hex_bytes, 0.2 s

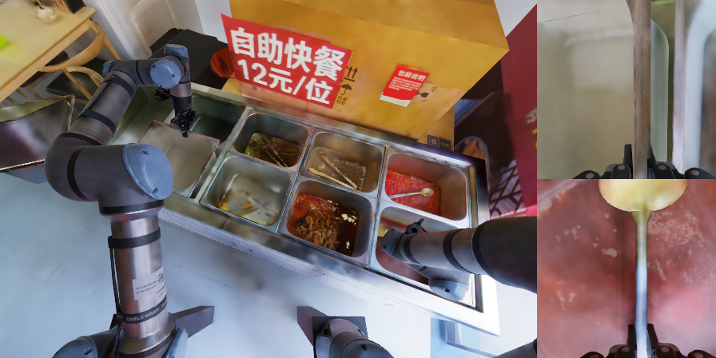R 539 910 111, -1 100 2, 77 0 63, 12. L -365 726 581, -15 90 -40, 32 43 85, 13. Camera 788, -1 90 45, 100 1 0

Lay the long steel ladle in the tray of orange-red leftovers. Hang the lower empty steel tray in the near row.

800800800800800800FFF80183A8AA7DD7FF802FF0
